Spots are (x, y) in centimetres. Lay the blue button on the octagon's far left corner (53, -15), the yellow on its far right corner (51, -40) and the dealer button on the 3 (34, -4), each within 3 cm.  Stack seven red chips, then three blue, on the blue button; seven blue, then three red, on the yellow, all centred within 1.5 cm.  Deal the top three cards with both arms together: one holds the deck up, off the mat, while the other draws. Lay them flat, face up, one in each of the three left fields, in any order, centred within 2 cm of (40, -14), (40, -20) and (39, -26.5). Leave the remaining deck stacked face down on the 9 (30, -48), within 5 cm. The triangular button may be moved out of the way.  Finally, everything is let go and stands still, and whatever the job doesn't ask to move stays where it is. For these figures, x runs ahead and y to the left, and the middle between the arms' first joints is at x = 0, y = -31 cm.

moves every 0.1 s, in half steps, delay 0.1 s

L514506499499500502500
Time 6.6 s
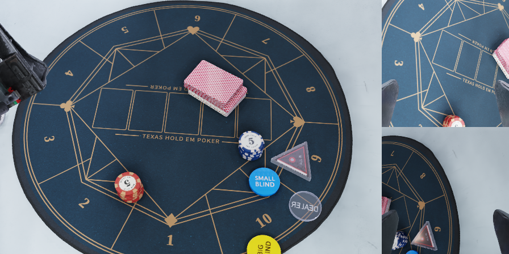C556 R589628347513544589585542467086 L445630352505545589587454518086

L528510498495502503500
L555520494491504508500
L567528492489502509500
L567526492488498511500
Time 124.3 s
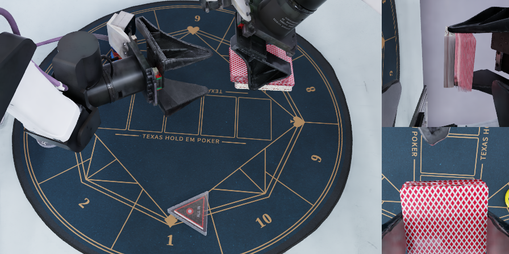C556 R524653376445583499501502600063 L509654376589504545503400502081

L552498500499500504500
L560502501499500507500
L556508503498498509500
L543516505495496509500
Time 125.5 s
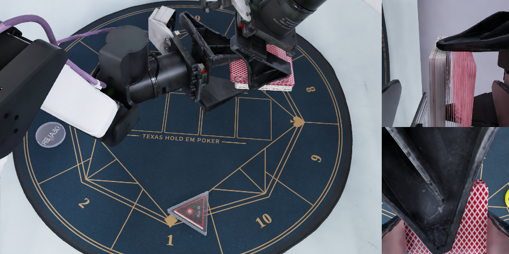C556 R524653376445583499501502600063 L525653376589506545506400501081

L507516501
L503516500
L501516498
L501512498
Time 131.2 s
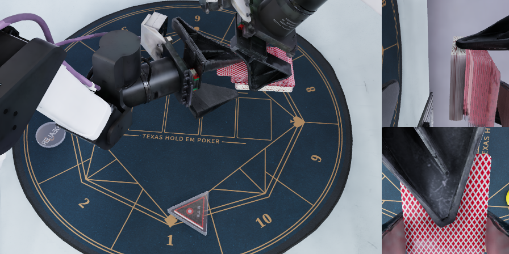C556 R524653376445584499501502600063 L522657376589509545509400502085

L502496501
hold
hold
hold
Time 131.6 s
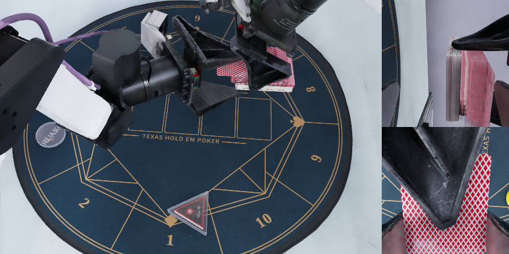C556 R524653376445584499501502600063 L522656377589508545508400501085

L500496500
L500488500501500498500
L489478501503500497500
L477470502502500494500
L463468500501500493500
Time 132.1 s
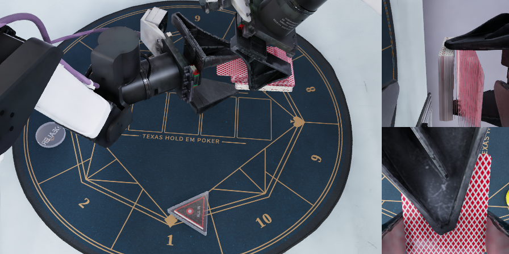C556 R524653376445584499501502600063 L522654377589507546507400500085

L450470500500500494500
L452486498495500496500
L460500495491502498500
L477512490490502499500
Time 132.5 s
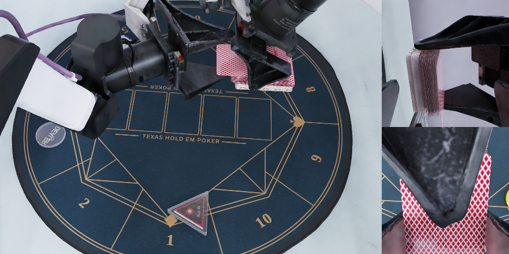C556 R524653376445584499501502600063 L516645378589500546503400495085

L488522487489502501500
L492524488490502502500
L492520491492502501500
L492520491492500501500
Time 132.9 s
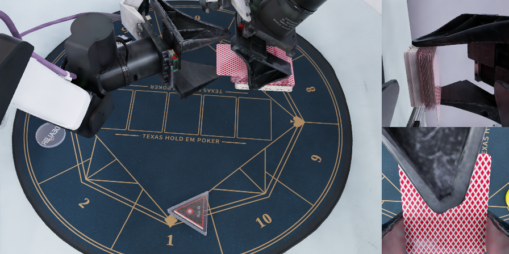C556 R524653376445584499501502600063 L515645378589500545502400495085

L491520492492500501500
L491520495492500501500
L496512499
L497508500
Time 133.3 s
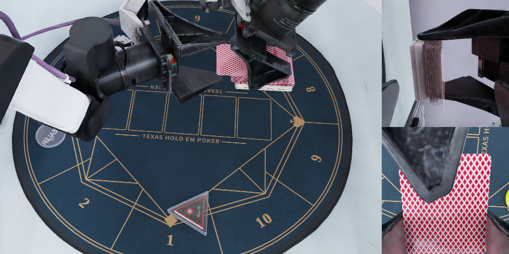C556 R524653376445583499501502600063 L514647377589501545502400498085

L500508500
L500508500
L500506500
L500506500
L500506500
L500506500
L500506500
L500506500
L500506500
L500506500
L502506501
L502504501
L502504501499500502460
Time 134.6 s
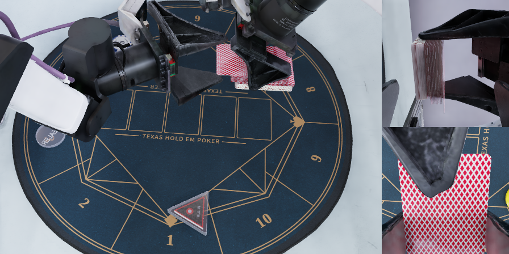C556 R524653376445583499501502600063 L514647377589501545502400499085

L502504501499500502460
L502504501499500502460
L502504501499500502460
L502504501499500502460
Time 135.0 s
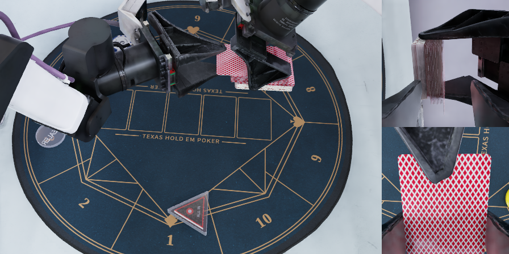C556 R524653376445583499501502600063 L514647377589501545502400499035

L500504500499500502473
hold
hold
hold
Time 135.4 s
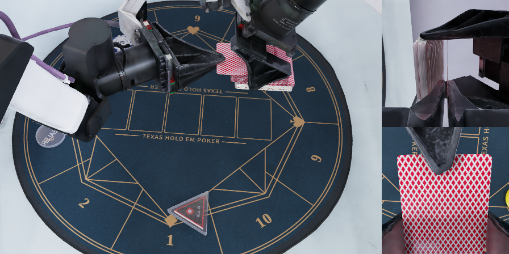C556 R524653376445583499501502600063 L514647377589502545502400499000

hold
hold
hold
hold
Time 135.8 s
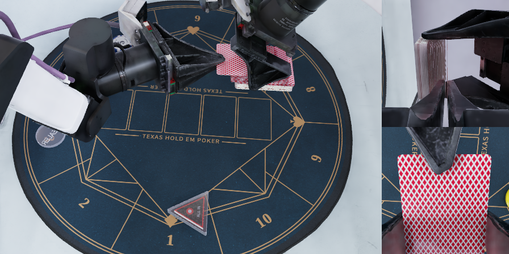C556 R524653376445583499501502600063 L514647377589502545503400500000

hold
L493496502
L486494501
L466490503
L448484503
L425478501
R504502498 L406470499
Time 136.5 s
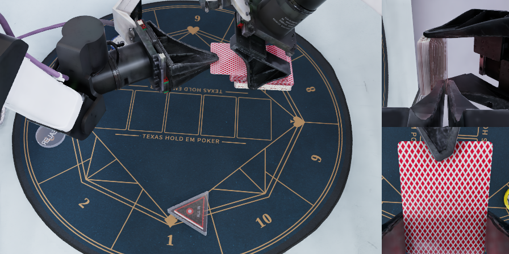C556 R524653376445583499501501600063 L512647377590502544503400500000

R507502498 L409470498
R514504499497502495490 L409482496496484505500
R513504498497502495490 L413496488492472512500
R508504499 L426510476487466518500
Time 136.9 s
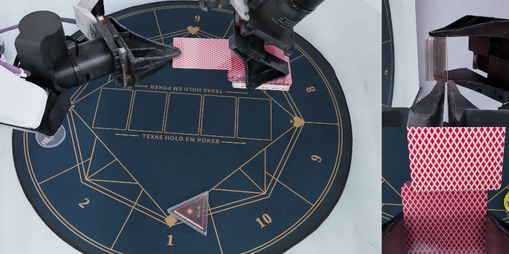C556 R523652376444583499501501600063 L495647378587505549504400503000

R503506497 L432516481486458520500
R500506497 L436522492485454521500
R498506499 L433534498482452521500
R496504499 L442530503484458518500
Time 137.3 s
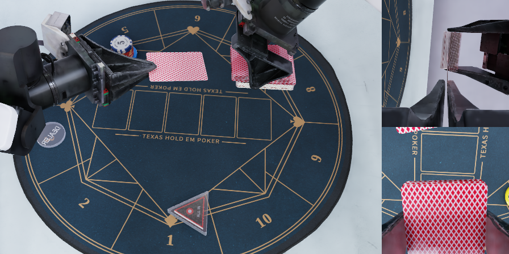C556 R524652376445584499501502600063 L486649373577517561512401512000

R497504500 L454522505490466515500
R497504500 L469512505526488541500
R497504500 L479504506561508571500
R497504500 L486496504588524597500
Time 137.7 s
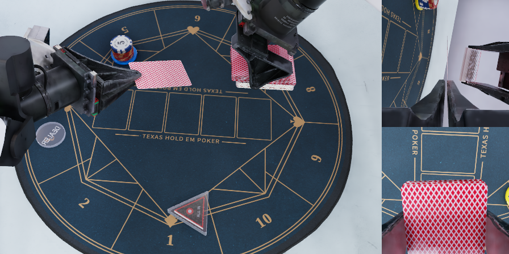C556 R524652376445584499501502600063 L481654373567527570523404515000

R497506500 L492488506605534611500
R499504502 L495482509612540618500
R499504502 L502480510614544622500
R499504502 L499480510616544623500
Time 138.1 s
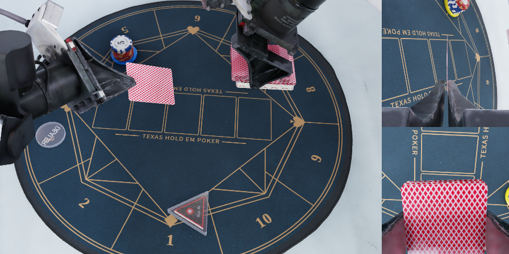C556 R524652376445584499501502600063 L479655373565529571564430470000

R498506499 L497478513619542623500
R500506500 L494476513619542623500
R500506500 L493476515619542623500
R500506500 L492482509619542623500
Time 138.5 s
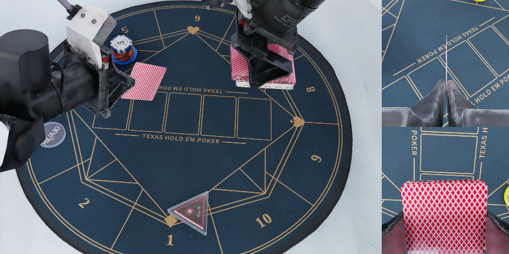C556 R524652376445584499501502600063 L480655373565529570575489435000

R498506499 L489486506616542623500
L491482508617542622500
L494472510621542620500
L497468510622544618500
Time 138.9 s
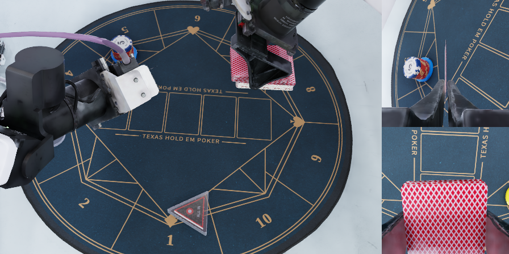C556 R524653376445584499501502600063 L479657373564532569535568436000

L501472508621544620500
L498478509585530586500
L498478506551516551500
L486488504514500517500
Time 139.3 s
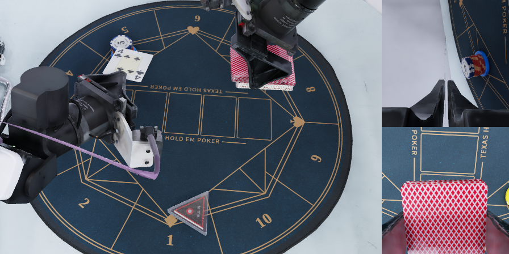C556 R524653376445584499501502600063 L478657374563533571485594470000

L473504503489488498500
L461518503469480490500
L452524504459474483500
L452526506456472481500
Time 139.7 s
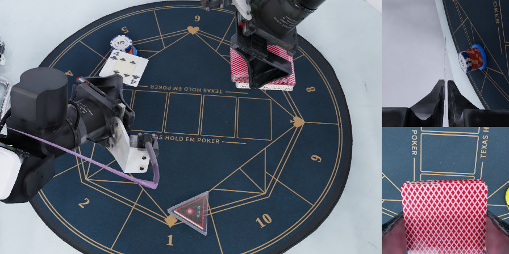C556 R524653376445584499501502600063 L475660373560539570477592469000

L461526506459474478500
L469526502462478480500
L482524500473484482500
L492520501480490486500
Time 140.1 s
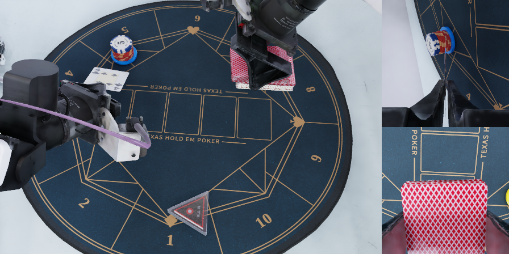C556 R524653376445584499501502600063 L468665374554549569486586450000

L499518502488494487500
L502518501489496488500
L500514503492496488500
L503506503496496489500
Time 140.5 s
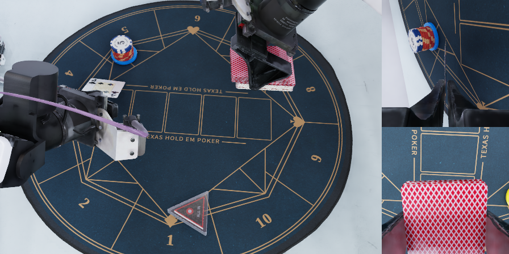C556 R524653376445584499501502600063 L467669374553552567489582444000

L505504504499496489500
L505504504501498490500
L506504502499498492500
L503502500499498492500
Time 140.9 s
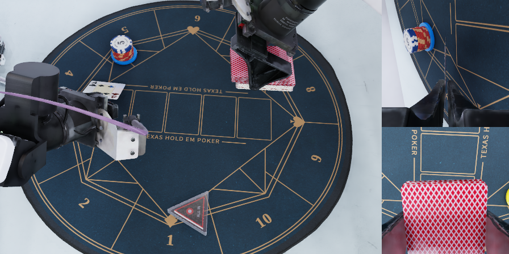C556 R524653376445584499501502600063 L467670374553553567490582443000

L504498498499498492500
L504498498499498492500
L503498497499498492500
L503500497499498492500
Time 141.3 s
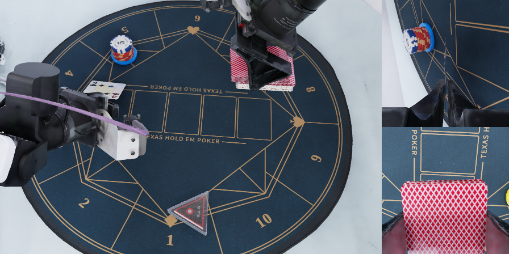C556 R524653376445584499501502600063 L467670374553552567491582444000

L503500497498498493500
hold
hold
hold
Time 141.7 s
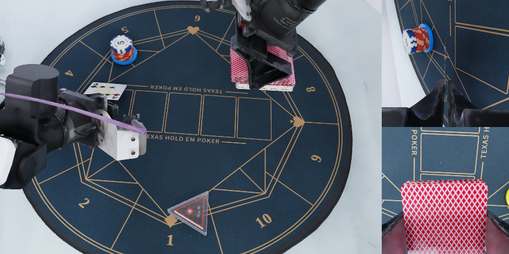C556 R524653376445584499501502600063 L467671374554551567494582443000

hold
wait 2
L501508498
L503514497500502500500
L503522497
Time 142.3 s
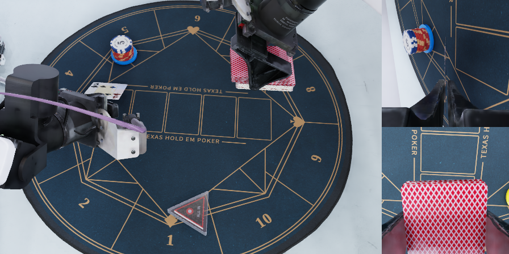C556 R524653376445584499501502600063 L467671374554551567494582443000

L502526494498502499500
L503514497
L503504500
L501502498500500500540
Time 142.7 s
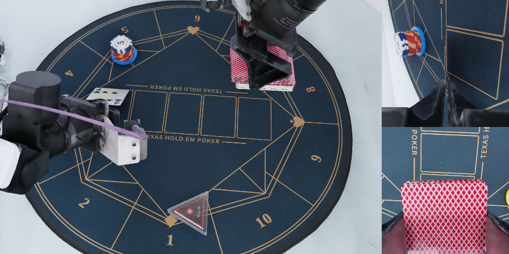C556 R524653376445584499501502600063 L467674374554551567494582442000

L501502498498500499540
L501502498500500500538
L501502498500500500507
hold
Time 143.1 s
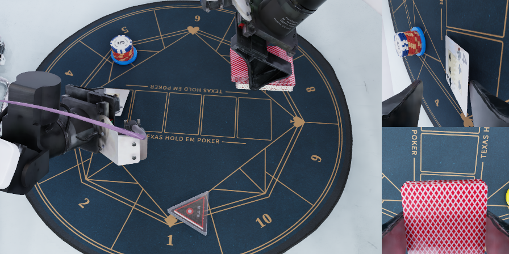C556 R524653376445584499501502600063 L468674374555551567495582442042

hold
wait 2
L500500494
L499500489
L497498476
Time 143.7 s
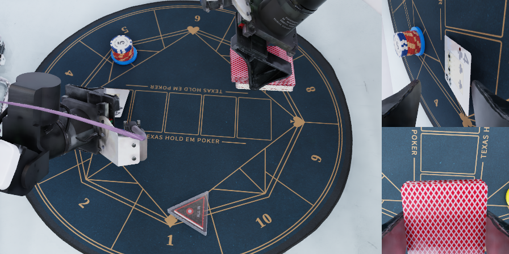C556 R524653376445584499501502600063 L467674373555551567495582442044

L495490466
L495462456
L498436453507500498500
L509412471514504502507
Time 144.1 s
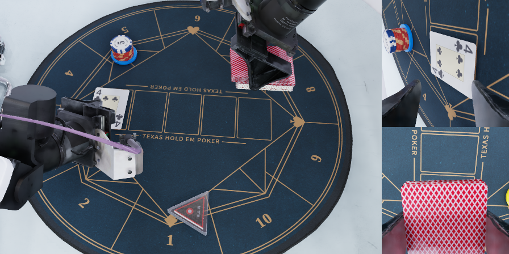C556 R524653376445584499501502600063 L466676368555552565494580440044

L516408485518506507507
L526438501524510515515
L533454520530514520510
L537458534540516521517
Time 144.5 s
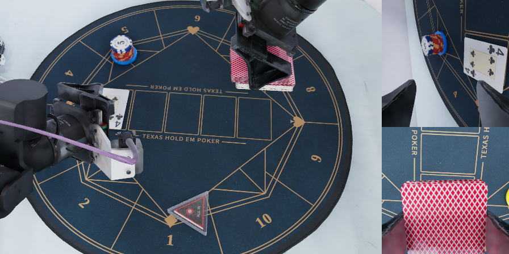C556 R524653376445584499501502600063 L469662364558544568494586449053

L542450546548516520510
L545436552557518517516
L545426555559518514509
L536426550553514512509
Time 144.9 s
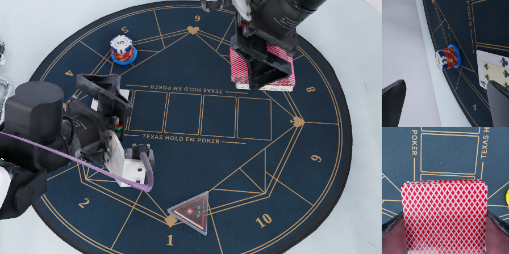C556 R524653376445584499501502600063 L475662367561541568480591463075

L531428540546512508500
L526436528505494470500
L520448520465478436500
L517460514432466404500
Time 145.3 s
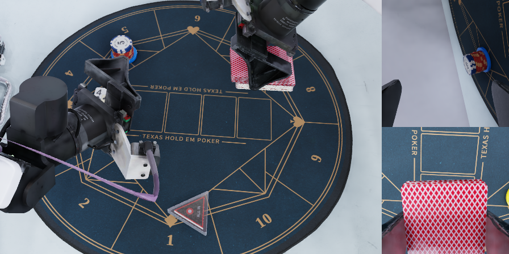C556 R524653376445584499501502600063 L477658372562534571477594476080

L513466509414460389500
L510474503402456381500
L507480501394456378500
L503484500391454375500
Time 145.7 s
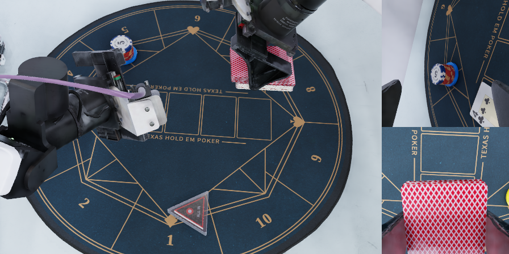C556 R524653376445584499501502600063 L479655373564529571524580446080

L503484500390454374500
L507480498390456374500
L511476499393456373500
L511476499393456373500
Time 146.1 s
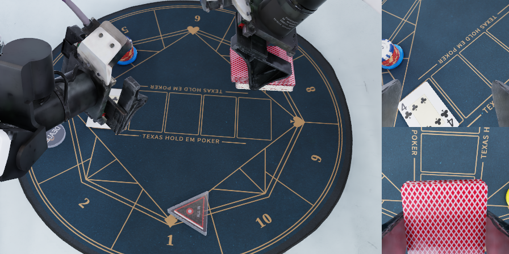C556 R524653376445584499501502600063 L478656373564528572573508432080

L511484499390458374500
L513484500390458374500
L512476505393456373500
L512466508398456373500
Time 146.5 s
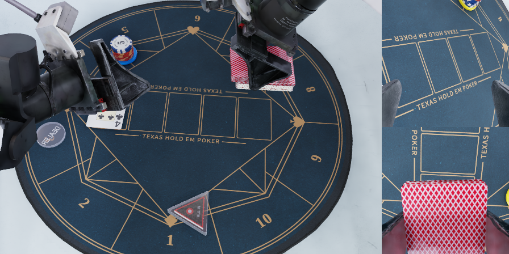C556 R524653376445584499501502600063 L478657372563530571572443460080

L511464509400454374500
L518468510429472408500
L528476508458490438500
L552474513489510464500
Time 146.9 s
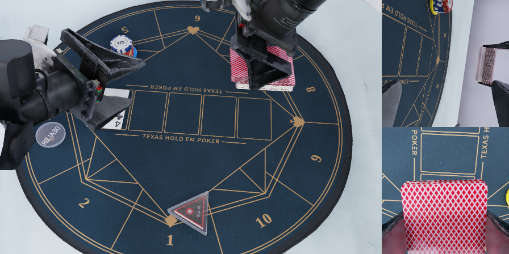C556 R524653376445584499501502600063 L480656373564530571527405515080

L575474517507524474500
L571468516514524483500
L582460518521530484500
L585456518526532485500
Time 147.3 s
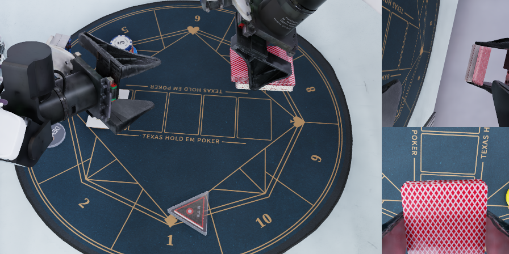C556 R524653376445584499501502600063 L488658374573526564516403521080

L580460521526530485500
L588466515523532485500
L589468510523532485500
L583466511522528487500
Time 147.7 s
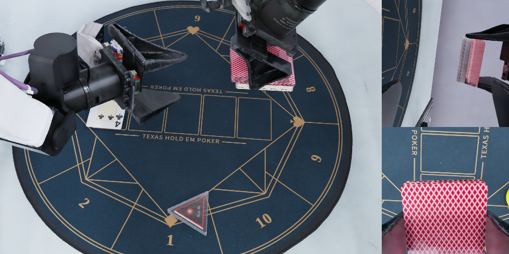C556 R524653376445584499501502600063 L500657376582517554512402513080

L585470505519522490500
L581474501515514495500
L564474502514508496500
L560478507511502496500
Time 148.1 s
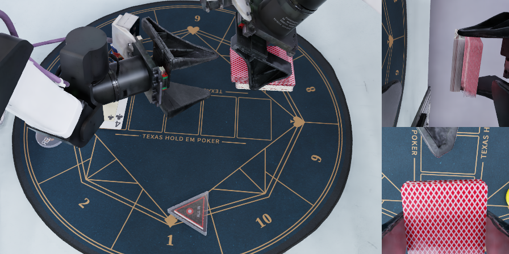C556 R524653376445584499501502600063 L510656376588511545509401507080

L551482512510496498500
L549484516510494498500
L544484517508494499500
L537484518508494499500
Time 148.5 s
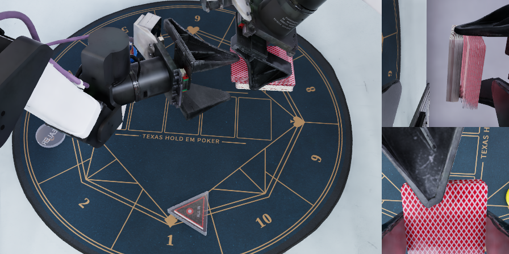C556 R524653376445584499501502600063 L518656375590510542508401506080

L531486519508494499500
L528490519506494500500
L529494515506494500500
L528492513506494500500
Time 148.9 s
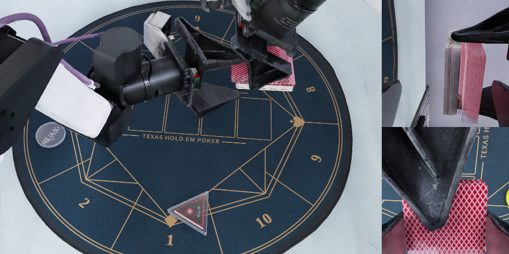C556 R524653376445584499501502600063 L522655375590509542508400504080

L524490512506494500500
L521488515507494498500
L520488517507496498500
L518488516508496499500
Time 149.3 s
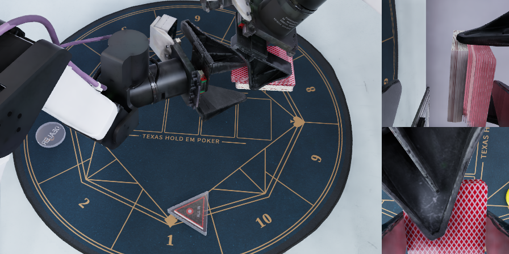C556 R524653376445584499501502600063 L525657375590510542508400505080

L515486513508496499500
L514482512508496499500
L512482513508496499500
L511482512508496499500
L511482512508496499500
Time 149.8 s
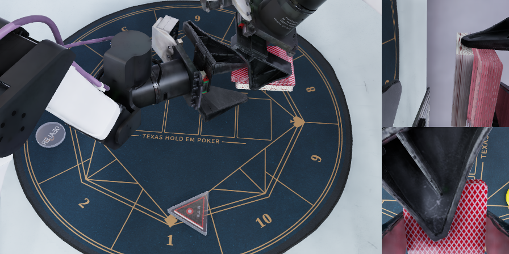C556 R524653376445584499501502600063 L526657375590510542508401506080

L509484511508496499500
L506490508506498500500
L502496504
hold
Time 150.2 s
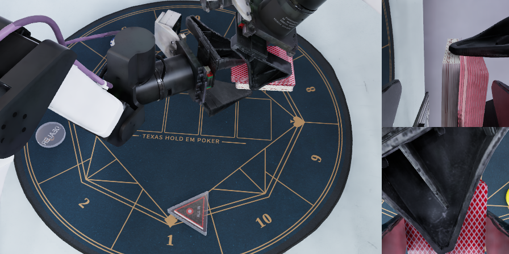C556 R524653376445584499501502600063 L527655376589508544507400503080

hold
hold
hold
R500498500500500500504 L504496498500500500494
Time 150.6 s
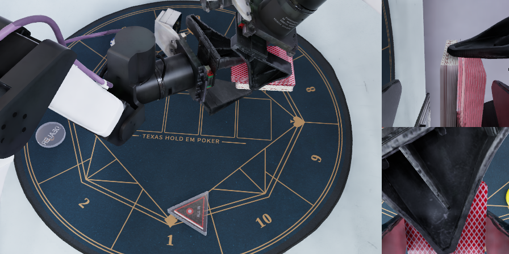C556 R524653376445584499501502600063 L527655377589508544508400502080

L508492499500500500494
L513488500500500500488
L516484500500500500488
L513486500500500500488
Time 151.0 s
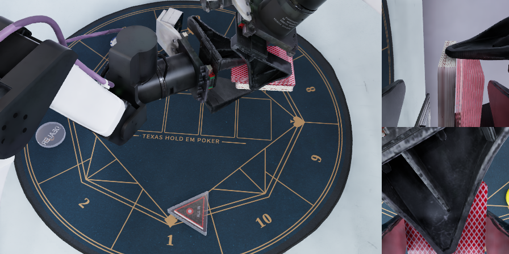C556 R524653376445584499501502600063 L528655377589508544508400502070

L507490498498500499490
L503502500498500499494
L500514500
L500526500
